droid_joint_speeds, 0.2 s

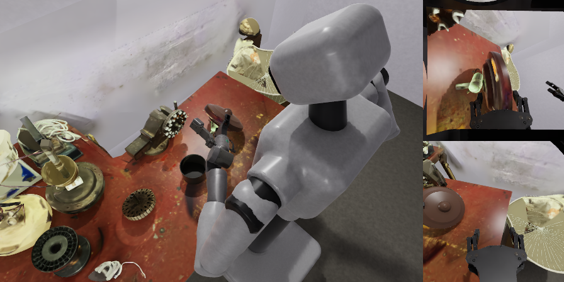R joints -26 29 46 -110 6 36 64, 363 -432 213, 75 31 -58, 39 -92 2, 72. L joints -3 20 48 -104 -80 9 22, 383 -106 113, 61 -68 -39, -12 -57 81, 72. Camera -69 397 975, 40 -39 -83, -71 -71 -1

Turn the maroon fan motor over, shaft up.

[0.00, 0.00, 0.00, 0.00, 0.00, 0.00, 0.00, 0.00, -0.01, -0.02, 0.01, 0.04, 0.01, 0.00, -0.01, 0.00]
